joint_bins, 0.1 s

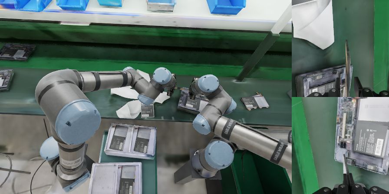R joints -41 -58 -144 -48 66 144, 388 -306 173, 50 -4 -87, -85 15 -50, 4. L joints -136 -111 -103 -22 94 -121, 411 -201 164, 43 -34 -84, 85 -15 50, 25. Camera -193 -28 975, 54 0 -84, 4 -100 3

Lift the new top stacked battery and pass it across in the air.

128 128 128 128 128 128 53 128 128 128 128 128 128 1
